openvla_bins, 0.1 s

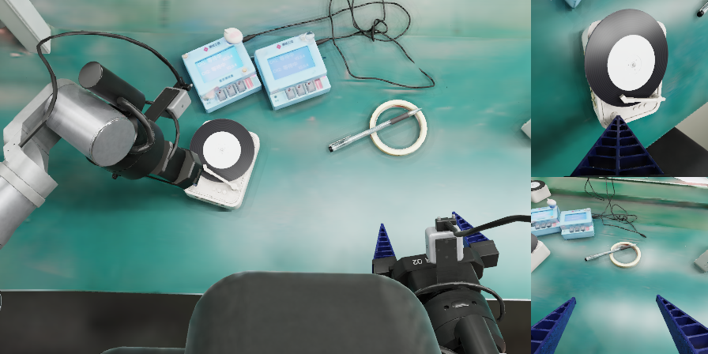R 222 67 1015, -12 -69 71, 99 -16 1, 103. L -114 6 1110, 42 23 88, 85 23 -47, 0. Camera 1152, 0 -18 -98

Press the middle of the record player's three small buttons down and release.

128 128 128 128 128 128 255 130 129 127 128 128 128 0
